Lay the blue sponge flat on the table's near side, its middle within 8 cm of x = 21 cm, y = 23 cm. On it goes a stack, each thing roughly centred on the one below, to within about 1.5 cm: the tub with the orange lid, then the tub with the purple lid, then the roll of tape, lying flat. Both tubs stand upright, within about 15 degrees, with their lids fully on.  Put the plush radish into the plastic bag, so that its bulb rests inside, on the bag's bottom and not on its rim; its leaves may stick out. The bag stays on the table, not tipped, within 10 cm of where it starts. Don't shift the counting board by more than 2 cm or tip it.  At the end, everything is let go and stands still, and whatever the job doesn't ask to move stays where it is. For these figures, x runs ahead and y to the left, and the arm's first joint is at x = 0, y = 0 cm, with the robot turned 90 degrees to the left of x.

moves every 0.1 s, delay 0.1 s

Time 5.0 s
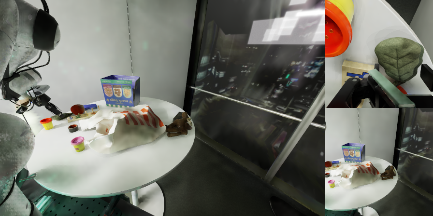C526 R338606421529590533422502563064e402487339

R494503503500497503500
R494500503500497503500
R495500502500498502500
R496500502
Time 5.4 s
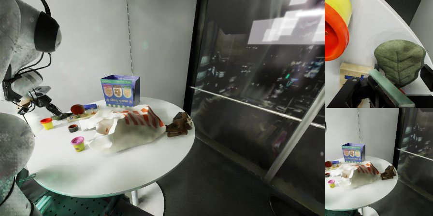C526 R338608422528590533422501563064e401488340

R497501501
hold
hold
hold
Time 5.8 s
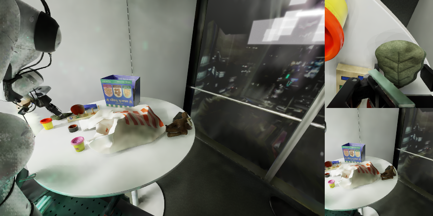C526 R337608422526590533421500562064e401488340

hold
hold
hold
R501499499500500500460
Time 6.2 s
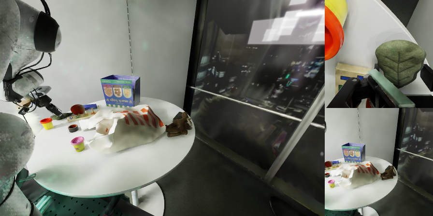C526 R336608422526591533421500561064e401488340

R501499499500500500460
R501499499500500500460
R501500499500500500460
R501500499500500500460
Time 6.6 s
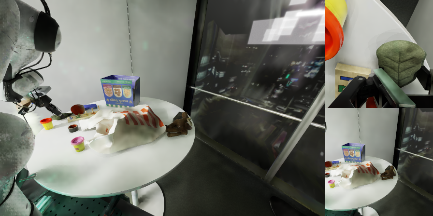C526 R336608422526591534421500561052e401488340

R501500499500500500460
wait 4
R501490498
R502481497
R506463490498501501490
R511447483496502503490
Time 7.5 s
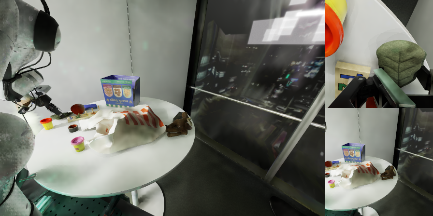C526 R336606422526591533421500561052e402486338

R522435469495504504490
R533429457494505505490
R544434443493505504490
R551441434493504504490
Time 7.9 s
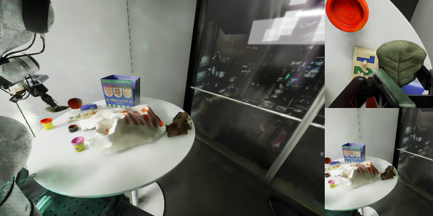C526 R339590416521594527424498564052e407475329

R557452428494504504490
R561459425494504504490
R565466424495505504490
R567470424496505503490
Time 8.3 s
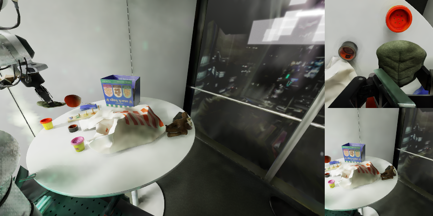C526 R351575398513598516427499568052e413460307

R570475425498505502490
R571478426499505502490
R572484428499505502490
R571488427498505503490
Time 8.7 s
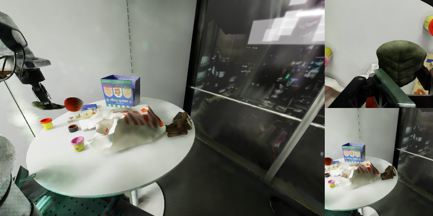C526 R366569379508599509430499572052e409453278

R570496429496504503490
R569502431495504504490
R562510444495503504490
R555516456495503503490
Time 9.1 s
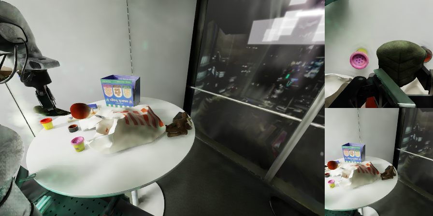C526 R388567360501600506435497576052e411457249

R540517471496502502490
R528517482496501500490
R516511490497500499490
R509506496
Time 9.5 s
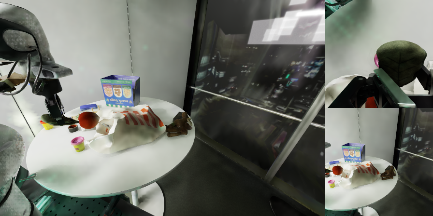C526 R400572352498600503437496577052e413460240

R506503498
R505502499
R505502499
R505502499
R505502499
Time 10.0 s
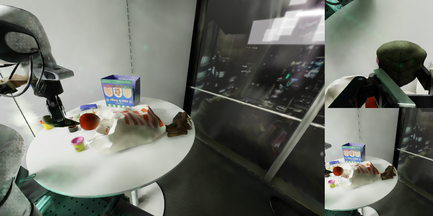C526 R401573351498600503437496577052e413460240

R503501499
hold
hold
hold
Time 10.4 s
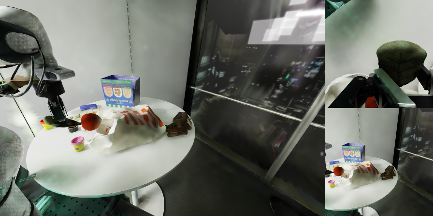C526 R402573351499600503437497577052e411460240

hold
hold
hold
hold
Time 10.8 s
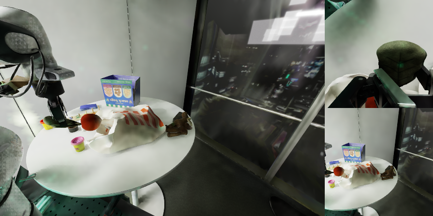C526 R402573351500600502436498577052e411460240

hold
hold
hold
hold
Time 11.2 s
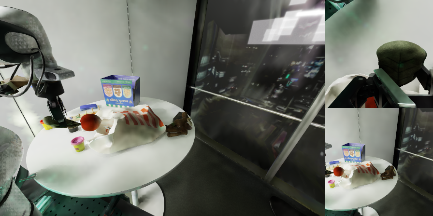C526 R402573351500600502436498577052e411460240

hold
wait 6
R507507503
R514515506500500501490
R522523510
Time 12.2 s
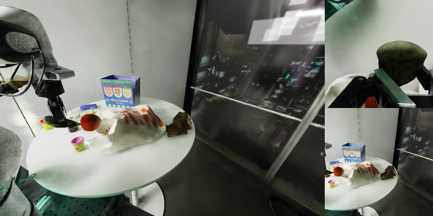C526 R403573351499600501437499578052e411460242

R528530514500498501490
R531533516500496501490
R532533517500495501490
R531530518500494500490
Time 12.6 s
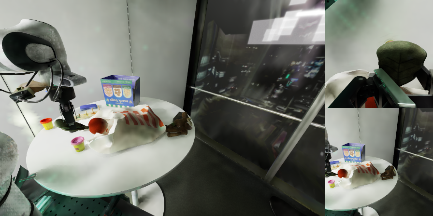C526 R409580354497600500437498578052e411456250

R530527519500493500490
R528522524501493499490
R526518528502492498490
R524516531503491497490
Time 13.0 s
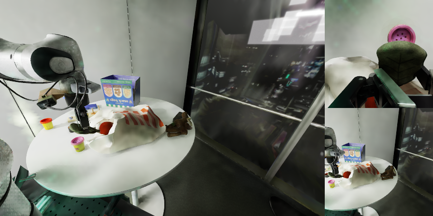C526 R418586359496600499435498576052e413453263

R523515532504490496490
R521517530506489494490
R520518529507488493490
R518519524508488492490
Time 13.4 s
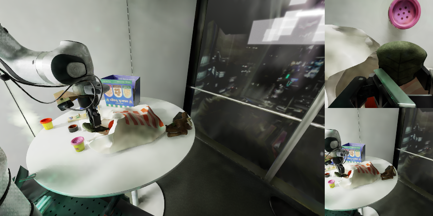C526 R424590367499600502430498571052e415452274

R516519521509488492490
R513518516509489492490
R511518512509490492490
R505513506507494494490
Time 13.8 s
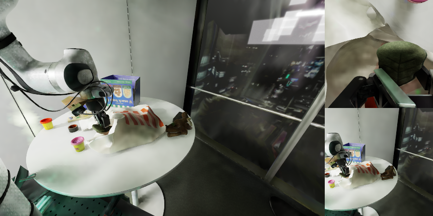C526 R431595373506599509423499564052e418452281

R500509501505496496490
R496504499504497498490
R494502499504498498490
R494501498504498498490
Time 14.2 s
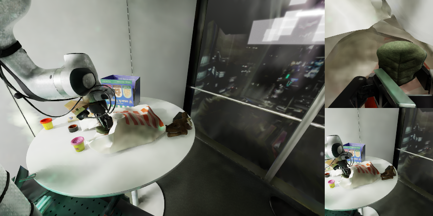C526 R433597375509599512421500562052e419452285

R495502498503498499490
R496501497502498499490
R498500497
R499499498
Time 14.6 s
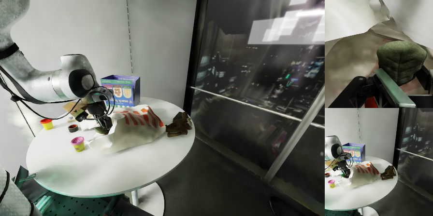C526 R431598374509599514420499560052e419452285

R499498499
R500498499
R500498500
hold
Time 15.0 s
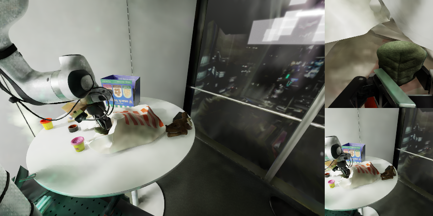C526 R431598374510598515420499560052e418452285

hold
hold
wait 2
R500500499500500500517
R500500499500500500517
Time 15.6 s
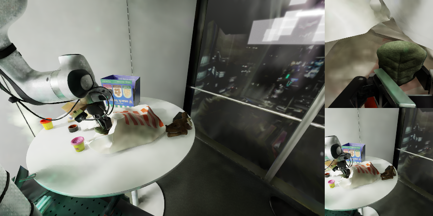C526 R431598374510598515420499560052e418452284

R499500499500500500517
R499500500500500500511
hold
hold
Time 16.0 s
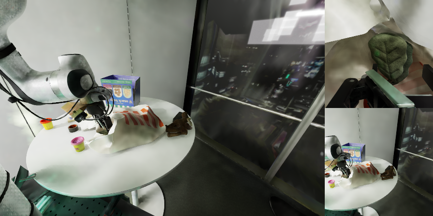C526 R431597374510598515420499560069e418452284

hold
hold
hold
hold
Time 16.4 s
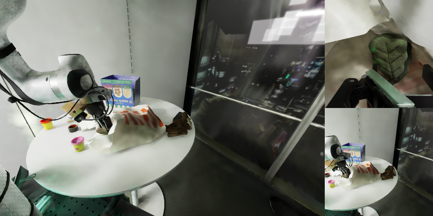C526 R431597374510598515420499560069e418452283

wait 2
R498490498
R495479496
R485459497499503501500
R476441500498504501500
R462435515498505502505
R452435529498505503505
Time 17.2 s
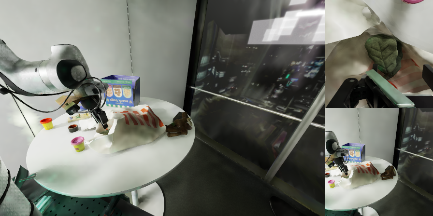C526 R427588374511598514422500563069e415452275

R443452544497507504506
R438468555495508505500
R436487564494508506500
R437501571493508507500
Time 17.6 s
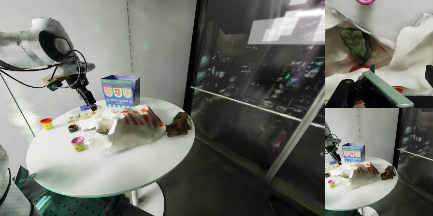C526 R412571385512598514426499567076e412453272

R441512577492509507505
R444519580492509507505
R445524583492509507507
R445527583492509507500
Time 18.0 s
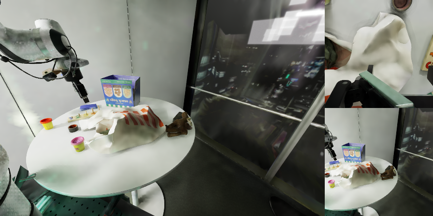C526 R395570403510599511432499573081e416454293

R443531583492509507500
R443533582493509507500
R445537582493509506500
R448539582493509505500
